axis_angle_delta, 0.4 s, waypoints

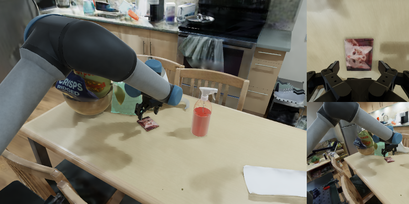R 777 118 55, 6 12 -99, -91 42 0, 85. Camera 2 -348 719, 73 41 -54, 50 -87 1

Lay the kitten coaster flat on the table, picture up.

position: -0.1 0.1 -4.3; rotation: -0.91 0.41 0.00 7.9
